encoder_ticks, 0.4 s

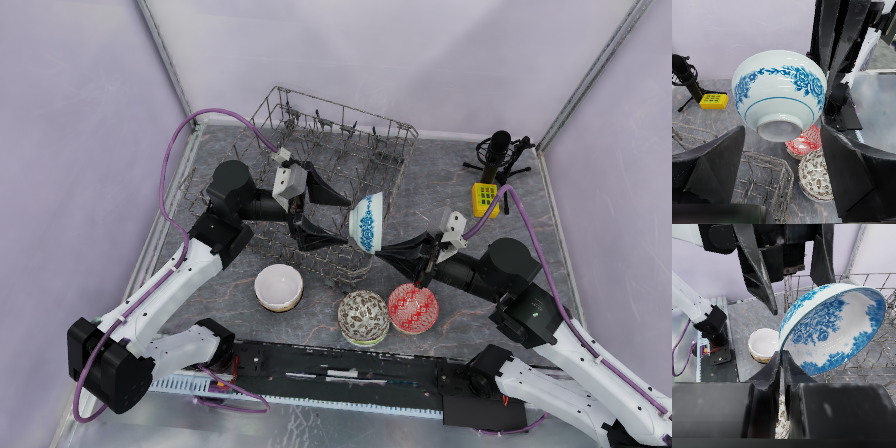R joints 50 43 48 -5 -21 0, 142 -35 346, 32 95 0, 95 -32 0, 4. L joints -26 60 52 14 64 -4, 197 39 354, 1 -100 4, -100 -1 -2, 76. Camera -161 27 940, 51 4 -86, 9 -100 1
2615,2538,2593,1989,1811,2050,4,1756,2735,2640,2204,2771,2008,76

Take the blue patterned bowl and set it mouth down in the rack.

2618,2540,2596,1980,1816,2049,0,1747,2745,2625,2218,2756,2001,75
